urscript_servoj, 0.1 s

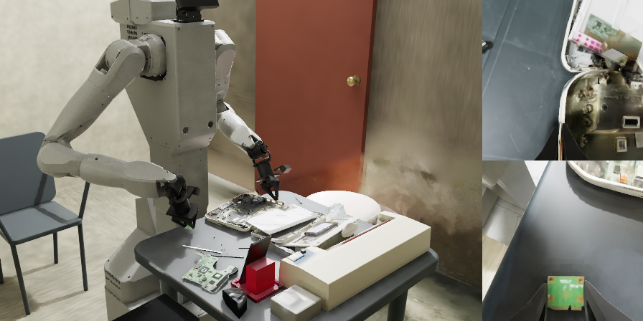R joints 12 -44 22 115 30 -4 80, 295 -181 31, -18 41 -89, 91 41 0, 30. L joints -36 23 -8 -124 57 33 -36, 340 216 32, 61 -8 -79, 23 -94 27, 3. Camera 1668 -1191 894, -69 64 -34, 68 74 0
servoj([0.2103, -0.7609, 0.3882, 2.0020, 0.5206, -0.0701, 1.3971]) # right
rq_move(169) # right
servoj([-0.6249, 0.3957, -0.1323, -2.1627, 0.9885, 0.5834, -0.6265]) # left
rq_move(246) # left

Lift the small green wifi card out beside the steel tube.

servoj([0.1992, -0.7729, 0.4226, 1.9894, 0.5216, -0.0709, 1.3641]) # right
rq_move(181) # right
rq_move(255) # left
